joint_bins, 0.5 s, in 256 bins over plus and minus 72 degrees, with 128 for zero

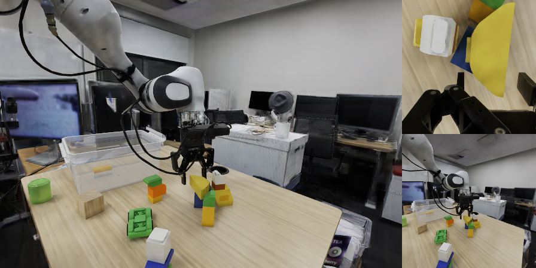R joints -8 26 -12 -108 -5 134 -77, 587 -241 70, -7 -16 -98, -88 47 -2, 67. Camera 135 -585 356, 79 57 -23, 59 -80 5

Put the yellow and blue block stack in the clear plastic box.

128 127 127 127 127 128 129 193
